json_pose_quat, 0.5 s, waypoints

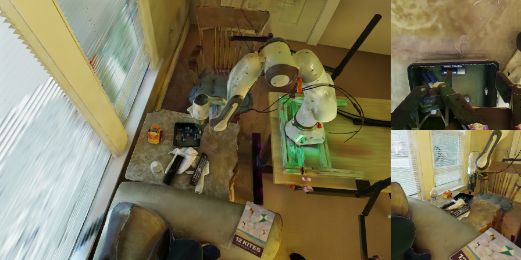R 555 32 133, -1 1 -100, -1 100 1, 58. Camera 519 729 1494, 5 -46 -89, -100 -10 0
{"arm": {"position": [0.555, 0.032, 0.133], "rotation": [0.006, 0.006, -1.000, -0.007], "gripper": 0.058}}

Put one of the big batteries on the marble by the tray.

{"arm": {"position": [0.596, 0.009, 0.061], "rotation": [0.001, 0.010, -1.000, -0.003]}}
